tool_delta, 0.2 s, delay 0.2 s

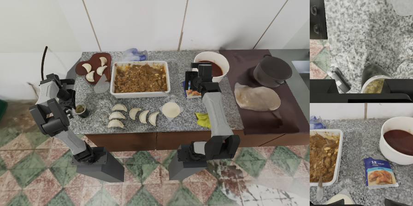R 230 758 547, -5 66 75, 100 2 6, 73. L -495 906 472, 6 98 19, 100 -7 2, 22. Camera 992, 2 87 50, 100 -2 0

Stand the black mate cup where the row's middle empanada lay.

R500500500500500500500 L498502509500497500478
